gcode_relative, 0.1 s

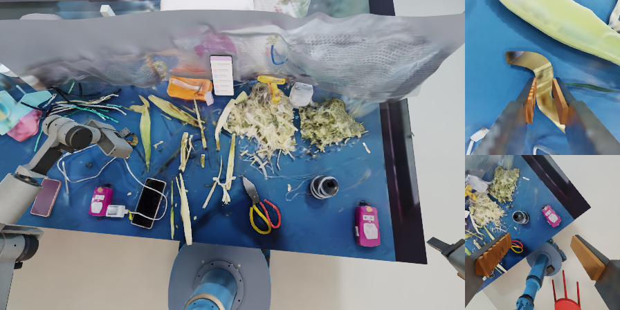R 299 -495 340, 32 1 -95, -66 -72 -23, 68. L 577 330 18, 17 -12 -98, -64 -76 -2, 17. Camera 339 -148 800, 27 10 -96, 8 -99 -9

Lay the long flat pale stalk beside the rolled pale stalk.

T2 G91 G1 X1.7 Y0.8 Z0.3 A0.6 B-0.5 C-4.8 S0.0
